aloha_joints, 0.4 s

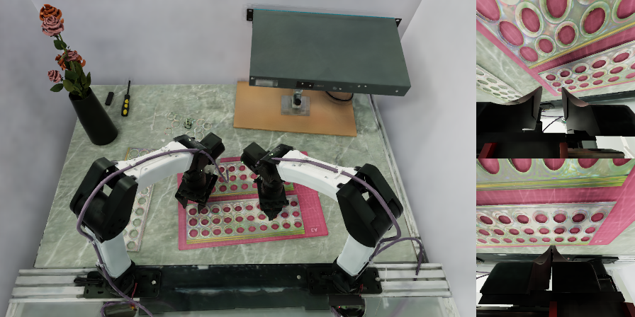R joints 42 99 66 -58 0 38, 182 -110 50, -2 -2 -100, 8 -100 2, 0. L joints -39 104 71 -59 0 -18, 213 120 48, -2 1 -100, -35 -94 -1, 43. Camera -170 6 949, 52 -2 -85, -2 -100 1
[-0.675, 1.810, 1.247, -1.036, -0.002, -0.321, 0.50, 0.741, 1.731, 1.148, -1.016, -0.002, 0.659, 0.00]

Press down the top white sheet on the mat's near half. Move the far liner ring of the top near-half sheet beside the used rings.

[-0.675, 1.804, 1.243, -1.033, -0.002, -0.313, 0.51, 0.742, 1.739, 1.150, -1.005, -0.001, 0.660, 0.00]
